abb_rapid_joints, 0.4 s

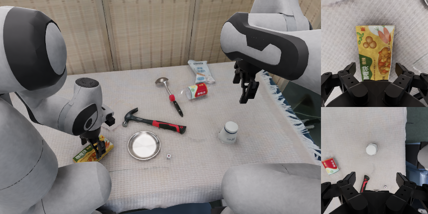R joints -1 -40 0 -153 0 112 45, 333 -255 311, 0 0 -100, -100 2 0, 85. L joints 15 -3 -12 -168 24 157 -22, 290 278 42, -13 16 -98, -68 -73 -3, 85. Camera -184 25 835, 66 -3 -75, -3 -100 1
T_ROB_R: MoveAbsJ [-1.0,-40.2,0.2,-152.6,0.3,112.4,44.9], vmax, fine, tool0;
T_ROB_R: g_MoveTo 84.9;
T_ROB_L: MoveAbsJ [15.4,-2.5,-11.9,-168.4,24.3,157.1,-21.9], vmax, fine, tool0;
T_ROB_L: g_MoveTo 84.6;

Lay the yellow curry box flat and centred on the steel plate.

T_ROB_L: MoveAbsJ [16.3,4.6,-11.0,-165.7,28.6,159.6,-24.8], vmax, fine, tool0;
T_ROB_L: g_MoveTo 84.8;
